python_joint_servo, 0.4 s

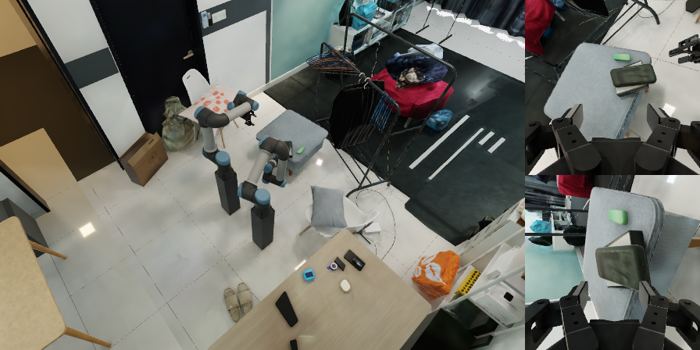R joints -158 -25 121 -251 -90 85, 516 99 542, 84 34 -42, -36 -23 -90, 56. L joints -170 -89 100 40 113 -115, 443 365 870, 63 -29 -72, -74 -52 -43, 70. Camera -817 -1176 2728, 39 45 -80, 75 -66 0
right.servo_j([-2.764, -0.444, 2.118, -4.381, -1.571, 1.485])
right.gripper.move(0.056)
left.servo_j([-2.968, -1.548, 1.749, 0.700, 1.975, -2.001])
left.gripper.move(0.070)

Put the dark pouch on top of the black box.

finish()
